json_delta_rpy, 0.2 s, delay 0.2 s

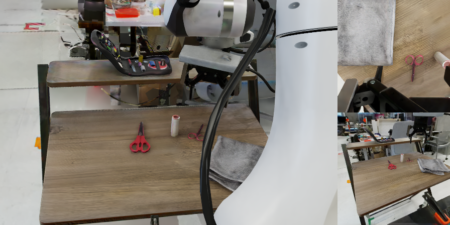R 646 -9 151, 0 0 -100, 42 91 0, 88. Camera -254 204 704, 83 -10 -54, -9 -99 5

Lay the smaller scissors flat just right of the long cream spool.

{}
